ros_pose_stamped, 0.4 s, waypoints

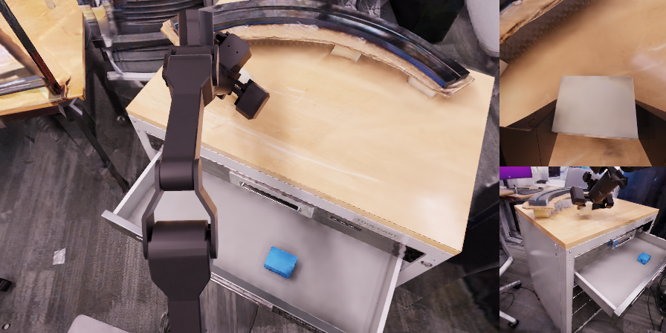R 565 234 39, 71 -4 -70, -20 -97 -15, 52. Camera 107 -30 591, 45 23 -87, 46 -89 0
pose: {position: {x: 0.5651, y: 0.2337, z: 0.0387}, orientation: {x: -0.913, y: 0.125, z: -0.386, w: 0.032}}
gripper: {position: 0.0522}

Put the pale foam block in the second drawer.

pose: {position: {x: 0.4173, y: 0.1825, z: 0.0645}, orientation: {x: -0.931, y: -0.010, z: -0.363, w: 0.020}}
gripper: {position: 0.0121}
